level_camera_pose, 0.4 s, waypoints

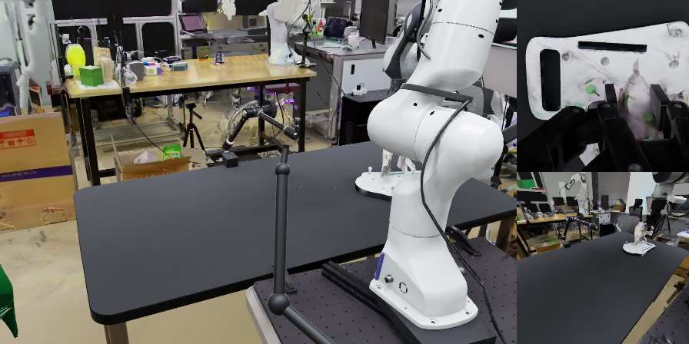R 485 508 1392, 0 100 -1, -95 -1 -30, 27. Camera 676, 0 40 92, 100 0 0
R621627598500600499405499470027

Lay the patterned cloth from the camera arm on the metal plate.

R622636598500600500405500469000
